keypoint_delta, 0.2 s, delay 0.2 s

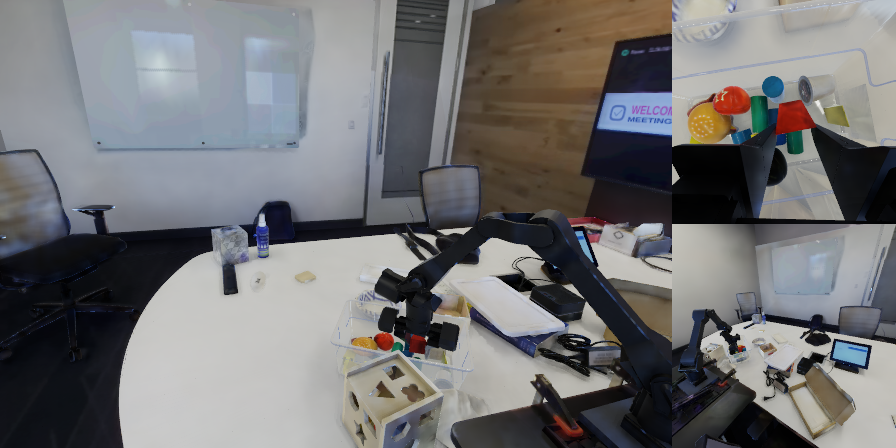R 231 586 719, 16 93 34, 91 -1 -41, 35. Camera 671, 1 35 94, 100 -4 0

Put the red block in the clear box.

R500517499482501508517500493
